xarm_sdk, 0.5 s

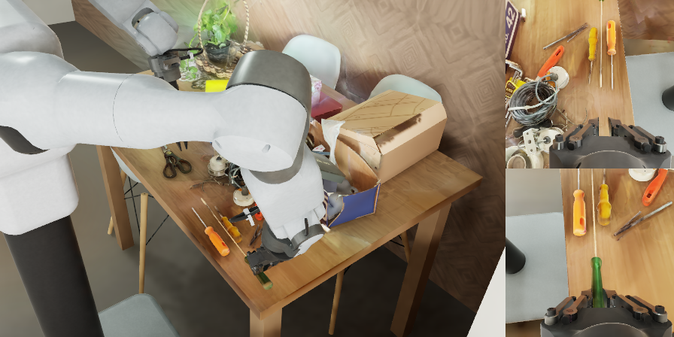R 356 -265 38, 4 41 -91, 100 -9 0, 17. L 383 104 151, 0 -33 -94, -100 8 -3, 16. Camera -96 -880 902, 46 65 -61, 82 -58 0
right.set_servo_cartesian([355.5, -265.4, 37.6, 179.9, -24.5, 84.7])
right.set_gripper_position(166)
left.set_servo_cartesian([383.1, 104.1, 150.8, -178.2, -19.3, -95.2])
left.set_gripper_position(152)

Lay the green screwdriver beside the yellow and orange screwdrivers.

right.set_servo_cartesian([353.9, -263.5, 13.5, 180.2, -24.5, 84.8])
right.set_gripper_position(0)
left.set_servo_cartesian([383.0, 104.0, 150.9, -178.2, -19.4, -95.2])
left.set_gripper_position(166)
